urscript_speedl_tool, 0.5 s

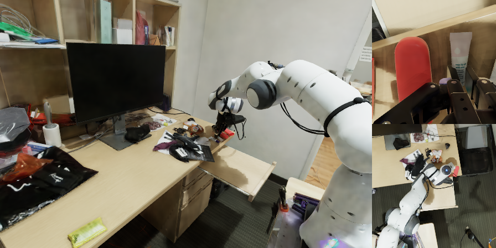R 264 587 1152, -8 99 10, -80 0 -60, 13. Camera 603, 4 42 91, 99 -11 0

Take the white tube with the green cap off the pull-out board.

speedl(in_tool([0.001, 0.001, 0.001, 0.00, 0.01, 0.00]), a=5)
rq_move(169)
